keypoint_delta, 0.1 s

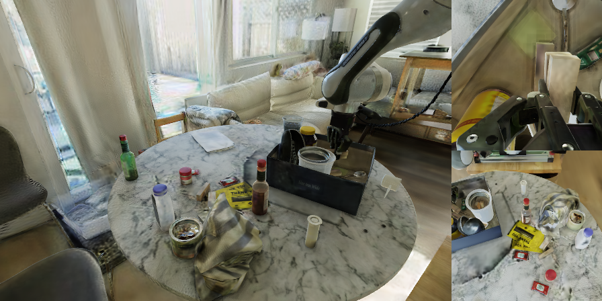R 383 435 802, 0 100 0, 7 0 -100, 25. Camera 526, -1 46 89, 100 2 0

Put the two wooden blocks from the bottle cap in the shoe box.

R499521501501500477498501526
